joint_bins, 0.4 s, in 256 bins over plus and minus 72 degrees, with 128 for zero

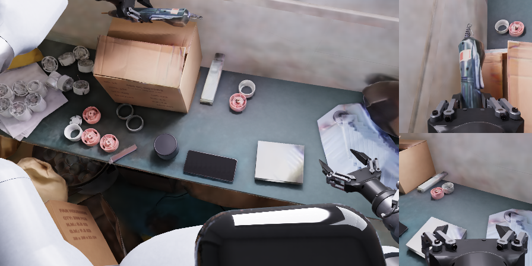R joints -119 72 71 136 26 -30 -34, 298 -333 196, 80 20 -57, 24 -97 1, 90. L joints 141 60 -95 -49 -42 -9 57, 719 128 290, 25 -51 -83, -91 18 -38, 37. Camera 57 41 989, 39 -3 -92, -8 -100 0

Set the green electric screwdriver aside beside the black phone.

127 127 128 128 129 128 129 255 116 112 130 87 129 151 118 0
